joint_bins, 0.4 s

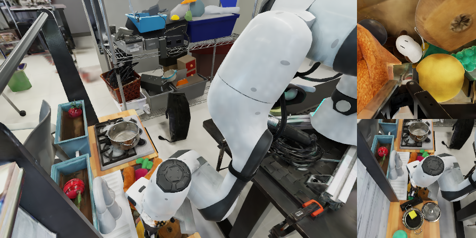R joints 4 74 -9 -89 -20 175 35, 663 -40 -41, 22 -16 -96, 24 97 -10, 57. Camera 659 205 589, -31 -72 -62, -92 40 0

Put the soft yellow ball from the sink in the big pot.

128 128 128 128 128 129 126 47
